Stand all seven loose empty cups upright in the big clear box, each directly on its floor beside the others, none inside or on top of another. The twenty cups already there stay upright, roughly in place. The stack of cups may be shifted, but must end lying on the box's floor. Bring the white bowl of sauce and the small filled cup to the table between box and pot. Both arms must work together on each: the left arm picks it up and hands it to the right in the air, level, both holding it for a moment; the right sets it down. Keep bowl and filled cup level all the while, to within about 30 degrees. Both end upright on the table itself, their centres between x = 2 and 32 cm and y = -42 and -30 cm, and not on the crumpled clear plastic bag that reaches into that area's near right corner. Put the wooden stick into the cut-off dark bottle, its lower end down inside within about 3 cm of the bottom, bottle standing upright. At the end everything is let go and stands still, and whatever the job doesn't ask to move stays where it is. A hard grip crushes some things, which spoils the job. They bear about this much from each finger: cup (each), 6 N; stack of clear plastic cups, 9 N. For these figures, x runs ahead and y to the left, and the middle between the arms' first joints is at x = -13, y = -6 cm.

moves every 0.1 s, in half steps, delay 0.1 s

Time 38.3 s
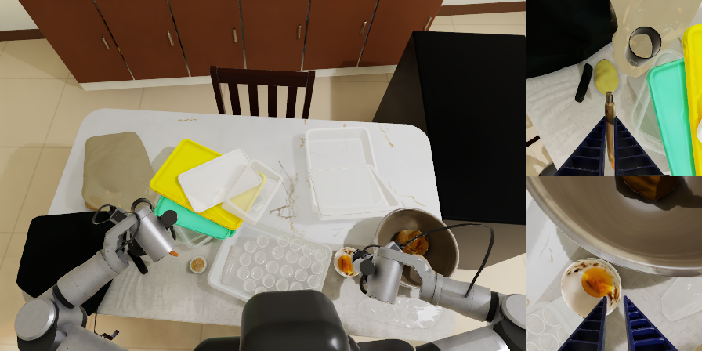C564 R572784300511595528561515423022e621694253 L404758323460587529558499582011e385695257

L465500594531542536490
L473504562522530524490
L482508534512518514490
L490504517505510506490
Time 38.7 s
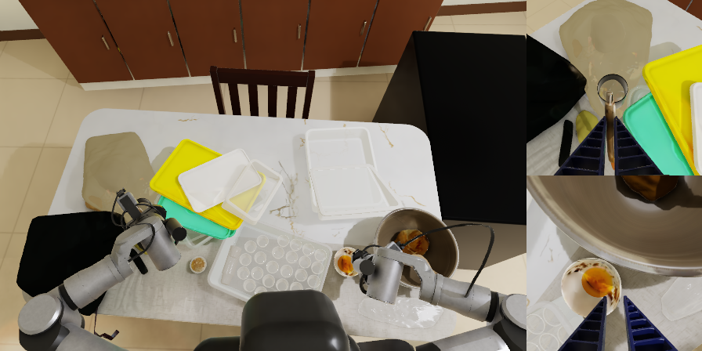C564 R572784300511595528561516423022e621694253 L398758341454568558578500563011e385695257

L496504502
hold
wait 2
L487494510506500505490
L478488523514500511490
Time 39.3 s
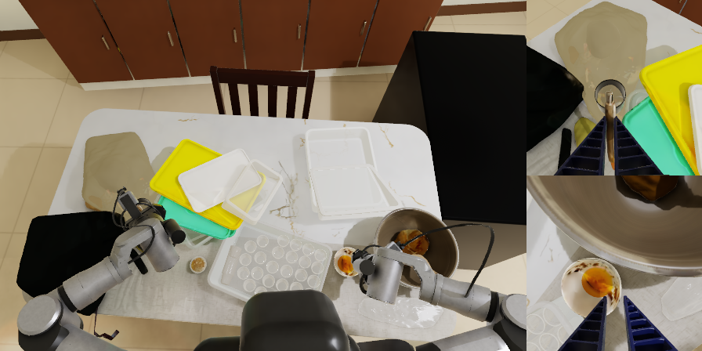C564 R572784300511595528561516423022e621694253 L397758342454566559579500562011e385696256

L455474546529498522490
L440464563537500530490
L442480557534500528490
L450492550529498524490
